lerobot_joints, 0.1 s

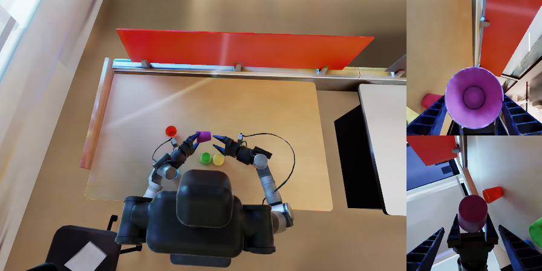R joints -9 -33 13 -95 -108 46 -68, 403 -66 203, 51 82 -24, -33 -7 -94, 85. L joints 3 15 -19 -109 51 23 31, 424 24 189, 79 -56 -26, 32 2 95, 73. Camera 49 -25 1346, 32 2 -95, 5 -100 0
{"right_j1.pos": -9.2, "right_j2.pos": -33.2, "right_j3.pos": 13.2, "right_j4.pos": -95.2, "right_j5.pos": -107.7, "right_j6.pos": 45.5, "right_j7.pos": -68.2, "right_grip.pos": 82, "left_j1.pos": 2.7, "left_j2.pos": 14.9, "left_j3.pos": -19.3, "left_j4.pos": -108.7, "left_j5.pos": 51.3, "left_j6.pos": 22.6, "left_j7.pos": 30.8, "left_grip.pos": 71}

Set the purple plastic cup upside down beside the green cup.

{"right_j1.pos": -10.1, "right_j2.pos": -32.5, "right_j3.pos": 13.8, "right_j4.pos": -94.2, "right_j5.pos": -107.7, "right_j6.pos": 45.8, "right_j7.pos": -68.5, "right_grip.pos": 84, "left_j1.pos": 4.1, "left_j2.pos": 14.9, "left_j3.pos": -20.4, "left_j4.pos": -109.3, "left_j5.pos": 52.5, "left_j6.pos": 20.4, "left_j7.pos": 30.1, "left_grip.pos": 32}
